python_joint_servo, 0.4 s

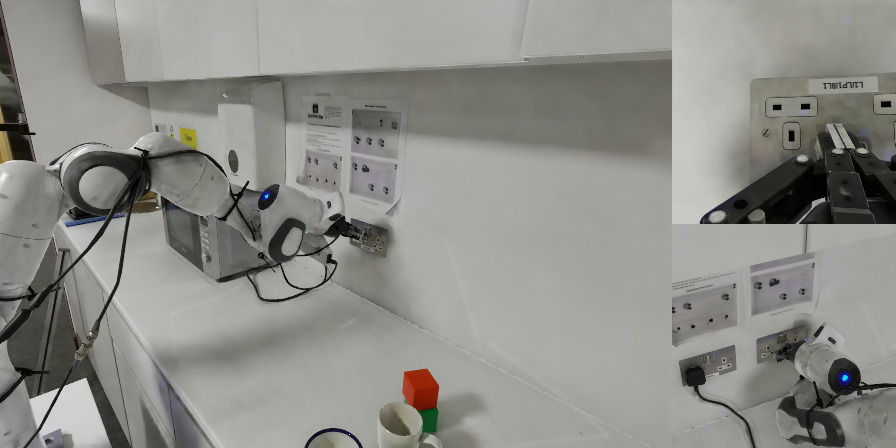R joints -7 29 1 -102 -2 193 2, 840 -83 217, 88 -8 -46, 9 100 0, 0. Camera 101 -778 585, 64 70 -31, 75 -66 3
arm.servo_j([-0.128, 0.501, 0.025, -1.782, -0.038, 3.366, 0.037])
arm.gripper.move(0.000)

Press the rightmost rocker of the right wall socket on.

arm.servo_j([-0.122, 0.533, 0.021, -1.734, -0.036, 3.350, 0.037])
